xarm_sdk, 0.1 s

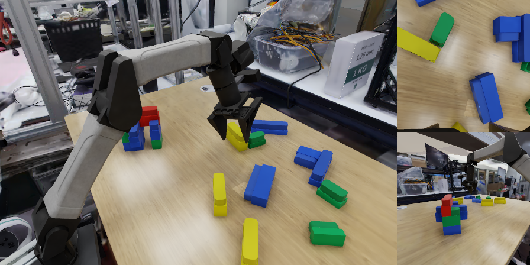R 471 61 125, 33 -14 -93, 41 -87 28, 72. Camera 161 -406 514, 34 76 -55, 90 -43 -5
arm.set_servo_cartesian([470.7, 60.9, 125.2, 163.5, -13.2, 28.8])
arm.set_gripper_position(822)

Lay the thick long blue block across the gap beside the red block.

arm.set_servo_cartesian([485.6, 27.4, 104.7, 167.1, -10.2, 37.2])
arm.set_gripper_position(812)
